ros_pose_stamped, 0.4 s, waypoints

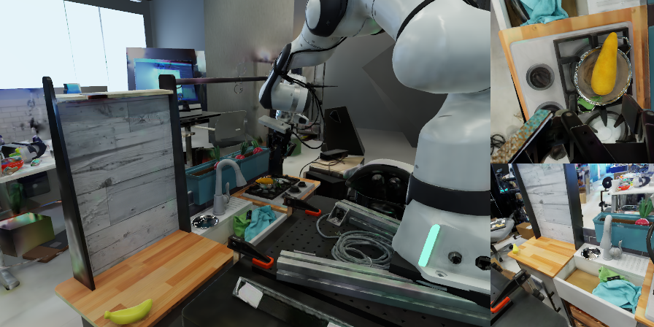R 594 -458 174, 20 3 -98, 97 -14 19, 46. Camera 4 569 509, 57 -77 -29, -81 -59 0
pose: {position: {x: 0.5940, y: -0.4583, z: 0.1735}, orientation: {x: 0.749, y: 0.655, z: 0.085, w: 0.055}}
gripper: {position: 0.0456}

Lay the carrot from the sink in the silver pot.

pose: {position: {x: 0.5944, y: -0.4580, z: 0.1753}, orientation: {x: 0.742, y: 0.661, z: 0.095, w: 0.062}}
gripper: {position: 0.0458}
